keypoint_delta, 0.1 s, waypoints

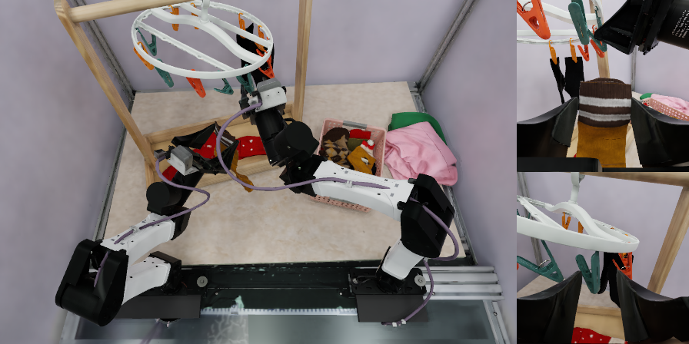R -31 536 523, -30 -35 89, 95 -10 29, 49. L -115 632 451, 58 -50 64, 76 5 -65, 71. Camera 955, -4 88 48, 100 4 0

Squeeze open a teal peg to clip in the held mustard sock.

R490500509494503495483502499 L500500500493500507507500493
